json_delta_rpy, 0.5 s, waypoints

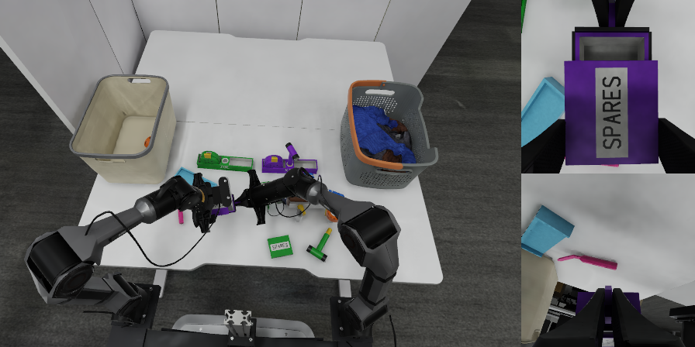R 289 36 126, 1 72 -69, -94 -23 -26, 5. L 260 121 156, 30 -14 -94, -94 -24 -26, 64. Camera -98 -29 973, 51 1 -86, 5 -100 2

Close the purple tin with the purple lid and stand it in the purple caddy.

{"right": {"position": {"x": -11.7, "y": 10.8, "z": 8.2}, "rotation": {"roll": 1.7, "pitch": 0.9, "yaw": 1.7}, "grip": 0.00}, "left": {"position": {"x": 15.5, "y": -39.8, "z": 13.1}, "rotation": {"roll": -2.4, "pitch": -2.9, "yaw": -0.2}, "grip": 0.53}}
